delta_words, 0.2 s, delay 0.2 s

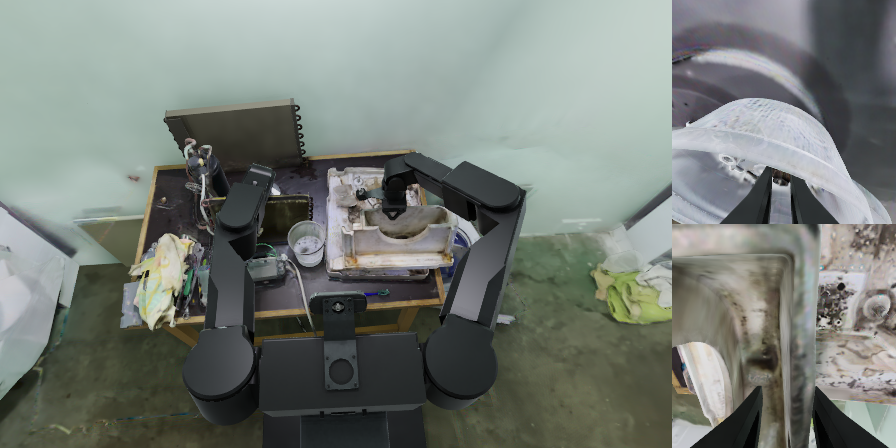R 147 1065 623, 4 99 -12, 1 12 99, 33. L -280 1181 745, -19 95 24, -23 19 -95, 12. Camera 1198, -2 88 48, 100 2 0

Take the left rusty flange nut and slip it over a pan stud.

R left 2 up 41 away 1 cw 1 tipleft 1 open 1 L right 4 up 90 away 6 tipaway 1 tipright 2 close 12
